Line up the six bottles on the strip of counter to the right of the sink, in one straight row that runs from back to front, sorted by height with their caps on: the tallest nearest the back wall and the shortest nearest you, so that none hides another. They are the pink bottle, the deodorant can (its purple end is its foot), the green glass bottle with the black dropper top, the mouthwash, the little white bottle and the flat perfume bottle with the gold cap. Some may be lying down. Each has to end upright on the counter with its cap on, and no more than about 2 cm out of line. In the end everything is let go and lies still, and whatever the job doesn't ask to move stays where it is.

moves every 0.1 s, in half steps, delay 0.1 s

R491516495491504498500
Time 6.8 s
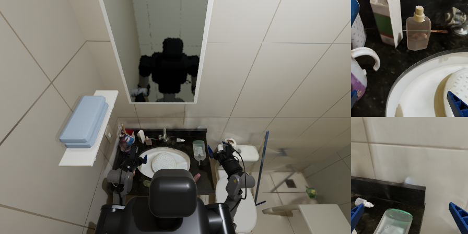C550 R570721382474525593596500527101e566748275 L438756381512559580599500485101e425751273

R482530487481508497500
R469540483474508496492e529492489
R469544483470510494492e544486494
R468554479468508490491
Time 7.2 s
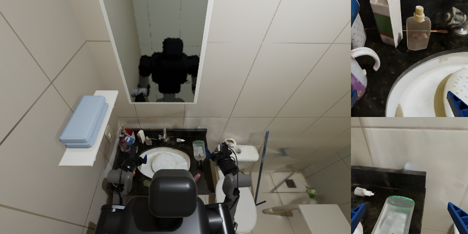C550 R566729379482542589598502518094e569747275 L438756381512559580599500485101e425751273

R466552480471508490495
R466550480474508493494e548480503
R468550482478506494500e577464492
R476558476483502492494
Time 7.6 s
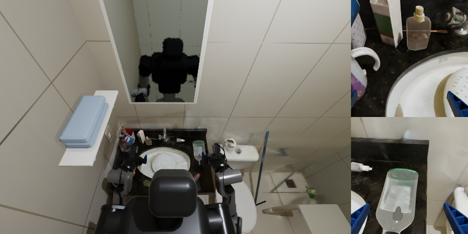C550 R560740375491559580599501511086e575744274 L438756381512559580599500485101e425751273

R478560474487502494495
R482560473496502499493e509496446
R482560470501498501495e512492422
R488562460506498500494
